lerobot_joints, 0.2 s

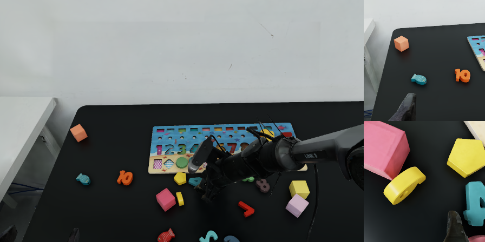R joints 32 129 -70 74 17 -99, 376 5 24, 25 48 -84, 88 -48 -1, 41. L joints 1 6 2 -10 15 12, 184 285 212, 94 -7 -33, -8 -100 -4, 100. Camera 26 40 642, 68 2 -73, -3 -100 -5
{"right_j1.pos": 31.9, "right_j2.pos": 129.3, "right_j3.pos": -69.9, "right_j4.pos": 73.7, "right_j5.pos": 17.4, "right_j6.pos": -99.4, "right_grip.pos": 41, "left_j1.pos": 0.6, "left_j2.pos": 6.0, "left_j3.pos": 1.9, "left_j4.pos": -9.7, "left_j5.pos": 15.2, "left_j6.pos": 11.6, "left_grip.pos": 100}

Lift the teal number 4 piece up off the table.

{"right_j1.pos": 32.5, "right_j2.pos": 131.4, "right_j3.pos": -71.8, "right_j4.pos": 76.4, "right_j5.pos": 17.0, "right_j6.pos": -101.7, "right_grip.pos": 41, "left_j1.pos": 0.6, "left_j2.pos": 6.0, "left_j3.pos": 1.9, "left_j4.pos": -9.7, "left_j5.pos": 15.2, "left_j6.pos": 11.6, "left_grip.pos": 100}
